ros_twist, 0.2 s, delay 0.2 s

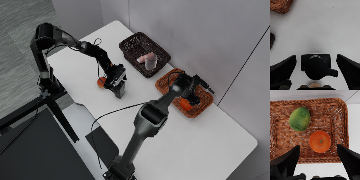R 496 -228 121, 32 -1 -95, -1 -100 1, 88. L 283 66 101, 16 -42 -89, -93 -36 0, 96. Camera -82 -496 1119, 34 40 -85, 76 -65 0

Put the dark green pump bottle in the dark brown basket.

right_twist: {linear: {x: 0.000, y: 0.000, z: 0.000}, angular: {x: 0.00, y: 0.00, z: 0.00}}
right_gripper: {position: 0.088}
left_twist: {linear: {x: 0.002, y: -0.001, z: -0.001}, angular: {x: 0.00, y: 0.00, z: 0.00}}
left_gripper: {position: 0.096}
